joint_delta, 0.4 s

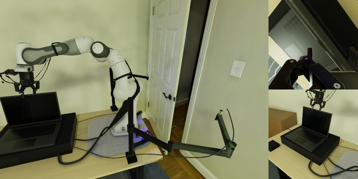R joints 124 31 52 -85 -12 109 -146, 151 676 312, -21 12 -97, 74 -63 -24, 65. Camera -830 206 740, 87 -26 -43, -28 -96 0

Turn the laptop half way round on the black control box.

R493502506473485523511453
